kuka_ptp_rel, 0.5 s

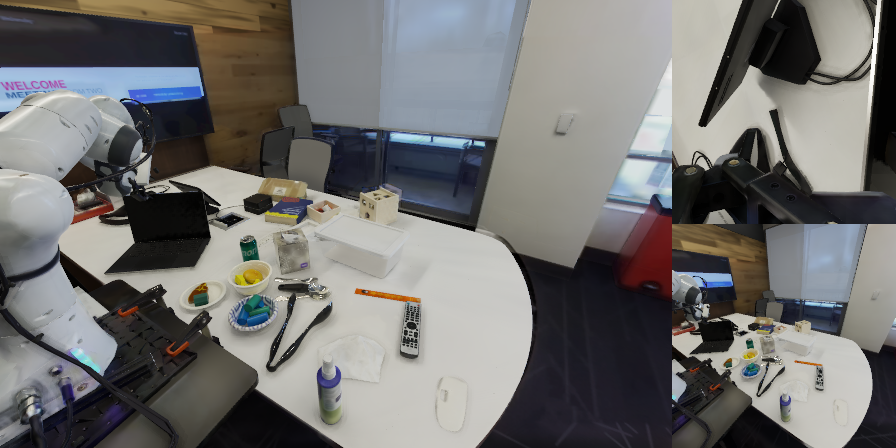R joints 34 69 33 -64 -96 145 -13, 700 -548 240, 32 -64 -70, -43 56 -71, 88. Camera -636 33 678, 47 -75 -47, -85 -52 -3

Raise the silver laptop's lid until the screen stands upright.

PTP_REL {A1 -2.89, A2 -13.21, A3 0.79, A4 -16.74, A5 -0.61, A6 -1.22, A7 7.18}
